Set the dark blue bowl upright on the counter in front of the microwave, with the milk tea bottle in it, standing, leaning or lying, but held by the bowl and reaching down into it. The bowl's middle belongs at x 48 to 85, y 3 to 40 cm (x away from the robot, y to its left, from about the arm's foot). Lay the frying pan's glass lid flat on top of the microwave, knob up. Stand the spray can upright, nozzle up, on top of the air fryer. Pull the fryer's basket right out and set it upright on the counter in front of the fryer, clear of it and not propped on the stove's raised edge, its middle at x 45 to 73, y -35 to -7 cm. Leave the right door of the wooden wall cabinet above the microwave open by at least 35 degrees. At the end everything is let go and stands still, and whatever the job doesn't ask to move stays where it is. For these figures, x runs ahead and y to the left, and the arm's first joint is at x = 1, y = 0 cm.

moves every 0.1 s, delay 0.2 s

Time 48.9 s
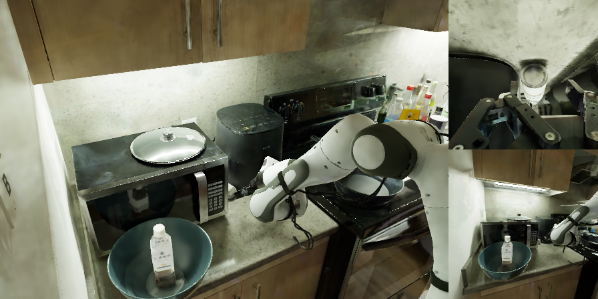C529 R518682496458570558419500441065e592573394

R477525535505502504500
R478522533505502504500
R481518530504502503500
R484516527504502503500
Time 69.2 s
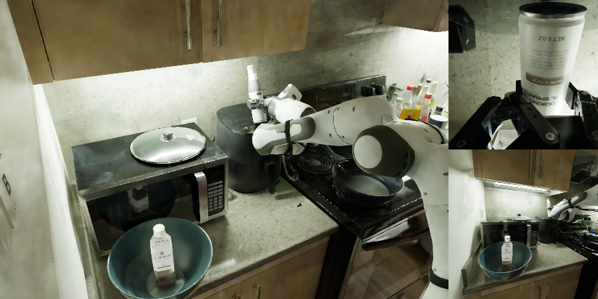C529 R532603546462516591408499462054e597574397

R502502499496501499490
R501501501497501499490
hold
hold
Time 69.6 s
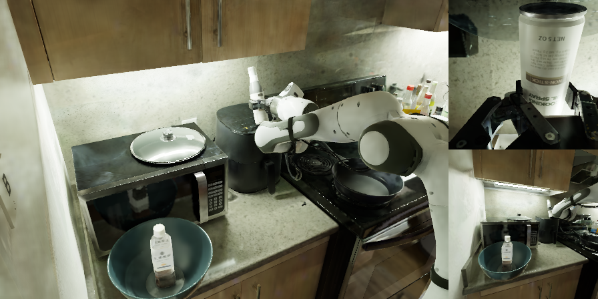C529 R533603543462521590408499462054e598570394

R500500502
R499500502
R499500502
R498500502
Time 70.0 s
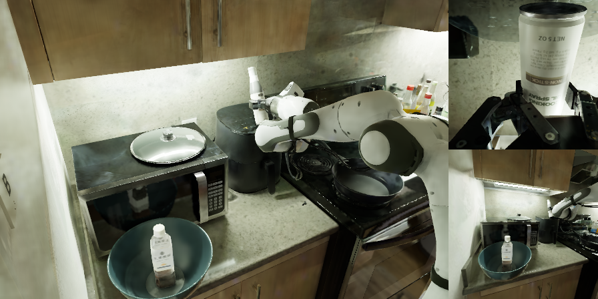C529 R534604543463522590407499462054e598570394

R498500502
R498500502
R501489494
R504478486498500499490
R512477463492500496490
R519475443487500494490
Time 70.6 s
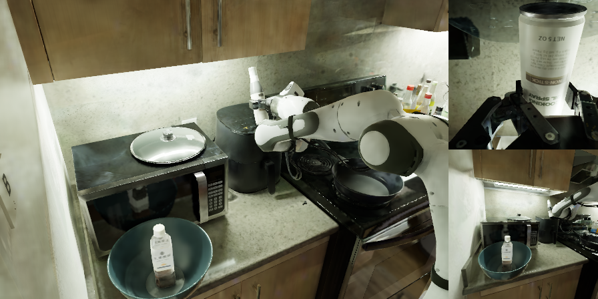C529 R534604543463523590407498463054e598568392

R525474425483500492490
R528475412480499491490
R525484406479497490490
R522493404478496490490
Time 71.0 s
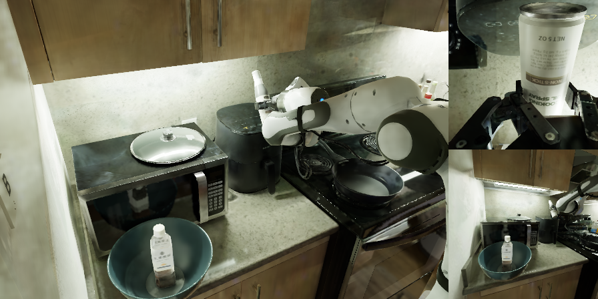C529 R540603531466540585407498463054e600557380

R513509408478494490490
R504520415478491489490
R495530426480489489490
R488535437482487489490
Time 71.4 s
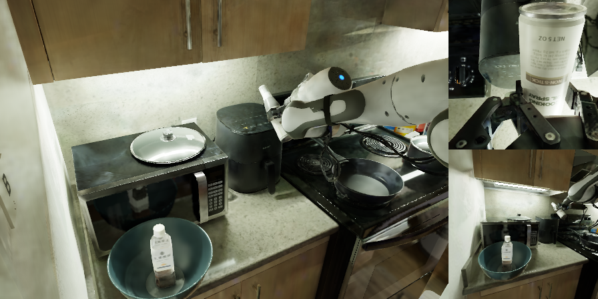C529 R548608503469566568408499460054e607544357

R484540450485486489490
R481545461488486490490
R479549475491487491490
R477553486493488492490
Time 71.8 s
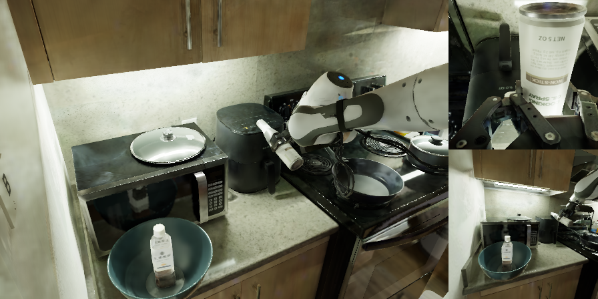C529 R548626480472585545413497452054e611541349

R474558499495490494490
R471562509497491495490
R469564517499492496490
R467565523501492497490
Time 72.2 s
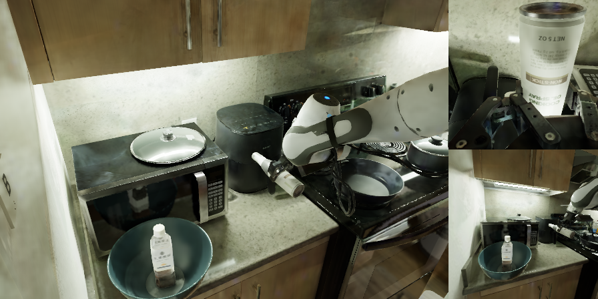C529 R547649469478593529417498445054e607543353

R465563528502493499490
R464562531502493499490
R465552534504494501490
R466544536506495502490
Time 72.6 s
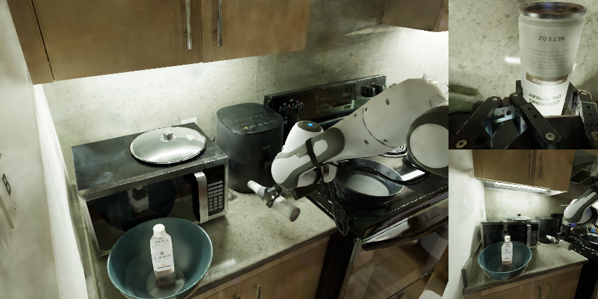C529 R546671465483596521419498442054e600547363

R468532536507496503490
R471523535507496503490
R472514534508496504490
R473509533508496504490
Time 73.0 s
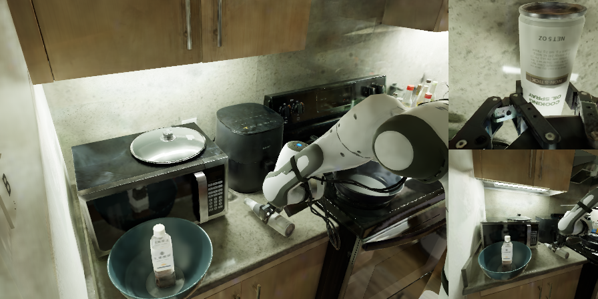C529 R543691466486598517420498441054e592555375

R474503532508496505490
R475502530507496504490
R477501528507497504490
R478501527506497504490
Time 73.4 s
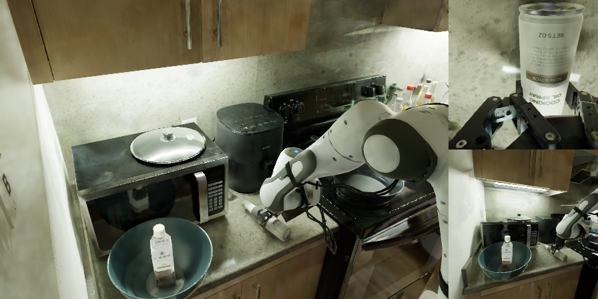C529 R542696468485597518420499440054e590559378

R478501526506497504490
R478501526506497503490
R478501526506496503490
R478501526506496503490
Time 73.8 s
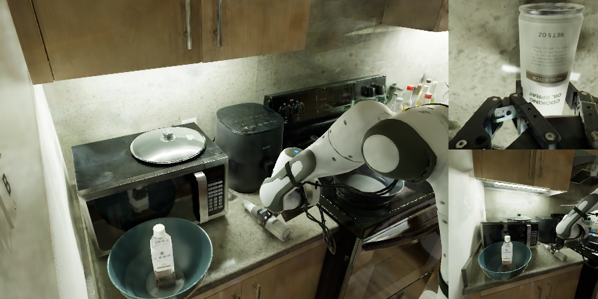C529 R542696468485597518420499440054e590559379

R478501526506496503490
R479501525506497503490
R481501523506497503490
R483501520505498503490
R486501517504498502490
